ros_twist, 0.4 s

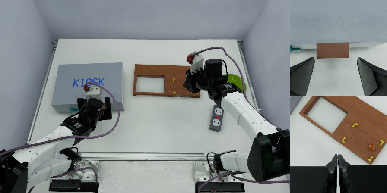R 340 -167 193, 64 50 -59, 57 -82 -8, 0. L 255 221 105, 82 2 -57, 3 -100 1, 80. Camera -166 6 976, 49 0 -87, 1 -100 0

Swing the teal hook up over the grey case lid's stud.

right_twist: {linear: {x: 0.000, y: 0.000, z: 0.000}, angular: {x: 0.00, y: 0.00, z: 0.00}}
right_gripper: {position: 0.000}
left_twist: {linear: {x: -0.021, y: -0.001, z: 0.016}, angular: {x: 0.00, y: -0.02, z: 0.00}}
left_gripper: {position: 0.080}
